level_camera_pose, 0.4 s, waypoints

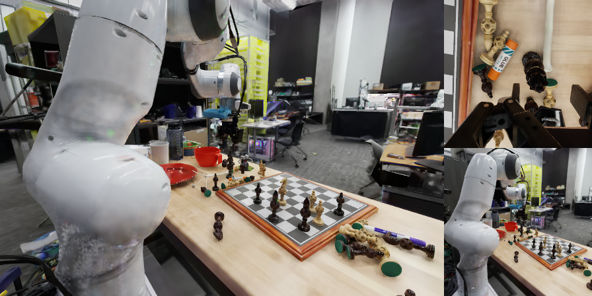R 32 225 866, -1 100 -2, -66 1 75, 55. Camera 361, 0 25 97, 100 1 0
R508556466499600498434501575055

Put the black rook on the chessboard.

R508569466500600500434500575055
